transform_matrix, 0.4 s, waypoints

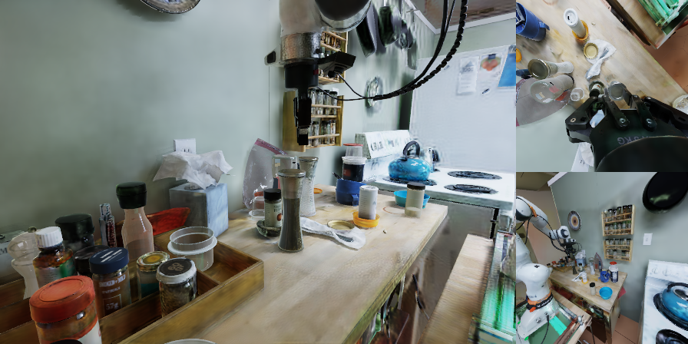R 433 208 262, -1 -7 -100, -65 76 -5, 38. Camera 79 723 301, 68 -70 -19, -72 -70 0
matrix: -0.762 -0.647 -0.007 0.433 -0.645 0.761 -0.066 0.208 0.048 -0.046 -0.998 0.262; gripper: 0.038

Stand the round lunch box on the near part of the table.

matrix: -0.337 -0.937 0.091 0.457 -0.941 0.335 -0.041 0.323 0.008 -0.100 -0.995 0.222
